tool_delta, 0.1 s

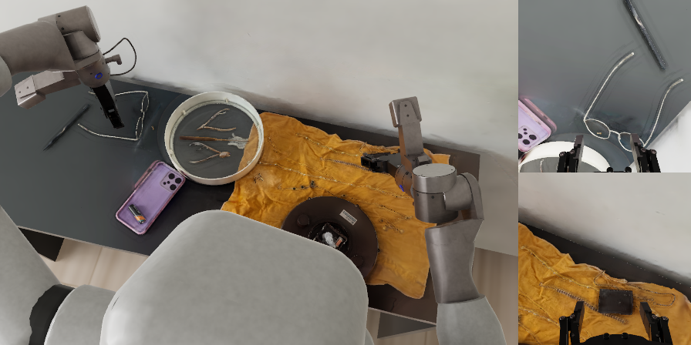R 264 947 408, -9 80 60, 99 0 15, 68. L -309 925 502, 0 100 0, -35 0 94, 58. Camera 1023, 0 93 36, 100 0 0

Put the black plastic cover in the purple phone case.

R497505499498500502501 L500500500500500500501
